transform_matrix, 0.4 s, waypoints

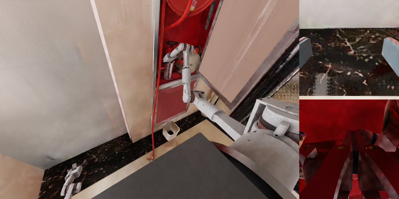R 878 -586 1075, 75 -10 -65, -13 -99 0, 0. L 641 405 419, 73 2 -68, 0 -100 -2, 78. Base. Head -29 41. Camera 102 -27 1438, 66 -35 -66, -47 -88 0
right matrix: 0.642 -0.133 0.755 0.878 -0.086 -0.991 -0.101 -0.586 0.762 0.000 -0.648 1.075; gripper: 0.000
left matrix: 0.679 0.003 0.734 0.641 -0.012 -1.000 0.016 0.405 0.734 -0.020 -0.679 0.419; gripper: 0.078
base: 0.000 0.000 0.000
head: -0.498 0.720

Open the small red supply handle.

right matrix: 0.641 -0.132 0.756 0.865 -0.088 -0.991 -0.099 -0.585 0.763 -0.003 -0.647 1.061
left matrix: 0.678 0.003 0.735 0.641 -0.015 -1.000 0.017 0.405 0.735 -0.022 -0.678 0.416
base: 0.000 0.000 0.001
head: -0.493 0.722
